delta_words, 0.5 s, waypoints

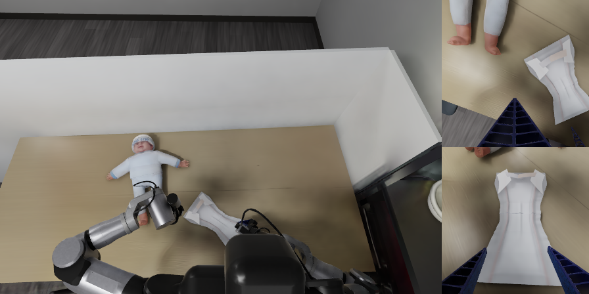R 68 1173 185, -65 66 38, 51 0 86, 90. L -213 1049 223, -5 99 14, 88 -2 48, 0. Camera 1257, 0 88 48, 100 0 0

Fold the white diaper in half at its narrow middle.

R left 55 up 1 away 39 tipnear 4 ccw 1 tipright 7 close 10 L left 15 up 4 near 6 tipaway 1 cw 3 tipleft 2
